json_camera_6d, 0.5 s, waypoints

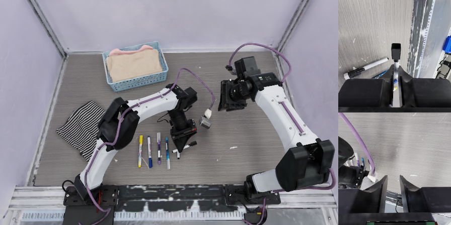R 209 -19 883, -25 11 96, 97 1 25, 29. L 50 142 928, 38 86 33, -1 36 -93, 8. Camera 949, -2 -49 -87
{"right": {"position": [0.209, -0.019, 0.883], "rotation": [-0.014, -0.994, 0.112, 0.968, 0.015, 0.249], "gripper": 0.029}, "left": {"position": [0.050, 0.142, 0.928], "rotation": [0.926, -0.349, -0.144, -0.009, 0.361, -0.933], "gripper": 0.008}}

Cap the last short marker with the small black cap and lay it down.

{"right": {"position": [0.259, -0.045, 0.915], "rotation": [-0.381, -0.923, 0.054, 0.910, -0.364, 0.199], "gripper": 0.030}, "left": {"position": [0.048, 0.134, 0.930], "rotation": [0.882, 0.024, -0.471, -0.394, 0.586, -0.708], "gripper": 0.000}}
